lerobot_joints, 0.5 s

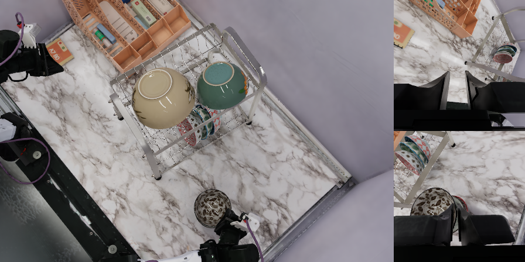R joints -33 89 60 -20 -54 -25, 367 -387 162, 76 47 -45, 38 -88 -28, 6. L joints 20 52 59 -50 19 -29, 250 324 241, 75 -5 -65, 42 -74 54, 35. Camera 222 -401 1592, 16 19 -97, 75 -66 0
{"right_j1.pos": -33.3, "right_j2.pos": 89.4, "right_j3.pos": 60.1, "right_j4.pos": -20.0, "right_j5.pos": -53.8, "right_j6.pos": -25.4, "right_grip.pos": 7, "left_j1.pos": 20.3, "left_j2.pos": 52.1, "left_j3.pos": 58.6, "left_j4.pos": -49.6, "left_j5.pos": 18.7, "left_j6.pos": -29.1, "left_grip.pos": 41}

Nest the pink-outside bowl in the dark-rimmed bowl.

{"right_j1.pos": -33.7, "right_j2.pos": 94.1, "right_j3.pos": 50.6, "right_j4.pos": -5.2, "right_j5.pos": -54.3, "right_j6.pos": -25.6, "right_grip.pos": 0, "left_j1.pos": 20.3, "left_j2.pos": 52.1, "left_j3.pos": 58.6, "left_j4.pos": -49.6, "left_j5.pos": 18.7, "left_j6.pos": -29.1, "left_grip.pos": 42}
